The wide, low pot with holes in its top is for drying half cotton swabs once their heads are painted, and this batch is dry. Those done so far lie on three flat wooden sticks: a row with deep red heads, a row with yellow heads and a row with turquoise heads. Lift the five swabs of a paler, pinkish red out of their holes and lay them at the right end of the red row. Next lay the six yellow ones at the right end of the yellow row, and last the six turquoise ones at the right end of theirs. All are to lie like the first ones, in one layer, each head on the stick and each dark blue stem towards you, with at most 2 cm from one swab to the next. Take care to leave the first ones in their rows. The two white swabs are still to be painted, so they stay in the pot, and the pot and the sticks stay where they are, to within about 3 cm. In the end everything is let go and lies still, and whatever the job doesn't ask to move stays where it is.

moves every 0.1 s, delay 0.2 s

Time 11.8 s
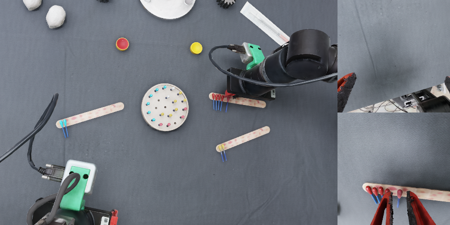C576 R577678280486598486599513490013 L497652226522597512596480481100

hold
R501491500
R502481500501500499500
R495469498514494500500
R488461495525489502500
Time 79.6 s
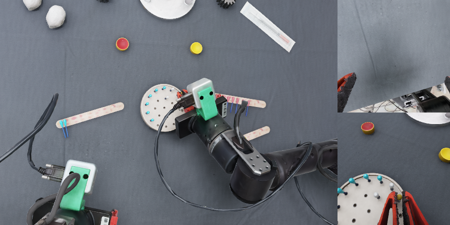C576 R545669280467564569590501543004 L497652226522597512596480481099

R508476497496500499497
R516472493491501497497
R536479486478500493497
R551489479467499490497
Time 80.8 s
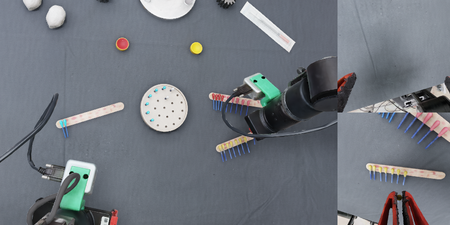C576 R584664260498597474591512539004 L497652226522597512596480481099

R498518499
R496511499
R498504500
hold
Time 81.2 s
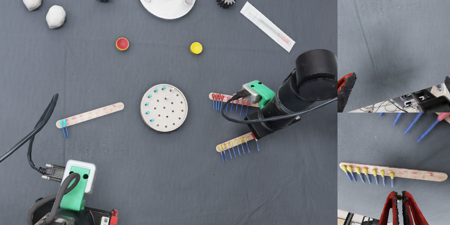C576 R589673258502593463593512536004 L497652226522597512596480481099

hold
hold
R501504501
R502509501
R502511500
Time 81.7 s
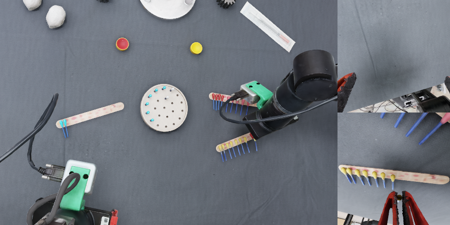C576 R588674258502593463593512536004 L497652226522597512596480481099

R501510499
R500507499
R500504500
R499502500500500500514
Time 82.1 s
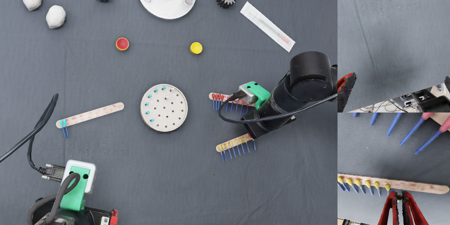C576 R589677258502593463593512536004 L497652226522597512596480481099

R499501500500500500510
R500501500500500500506
R500500500
hold
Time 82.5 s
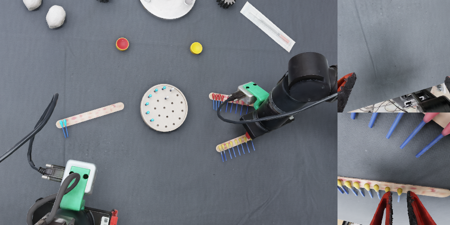C576 R589678258502593463592512536014 L497652226522597512596480481099

hold
R501489500 L507502506503500498460
R502478500501501500500 L515505512505501496460
R506457499510506503500 L530511525518501494460
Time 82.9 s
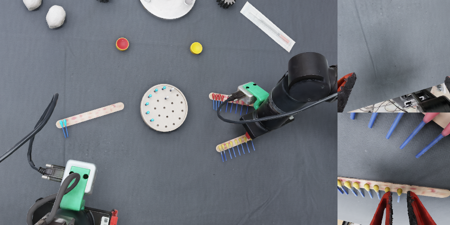C576 R589678258502593463592512536014 L498652226522597513596480481092

R513443498517511506500 L543514536530500493460
R532451489522513508536 L552517532536502493460
R546465481524514508536 L555519531540502493477
R550478473517512506522 L549523525533498497493
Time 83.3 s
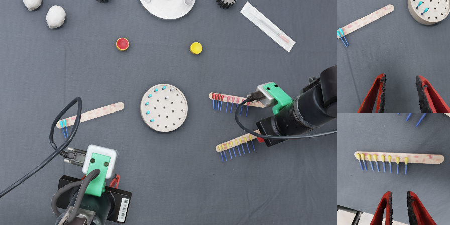C576 R590662256493597478595514529020 L509654241528584546595483473028

R547485474513511505505 L544525523527495500500
R534491481508508503500 L533521522517495501500
R525494484503504501500 L521521515506496502500
R512497494 L509512512503496502500
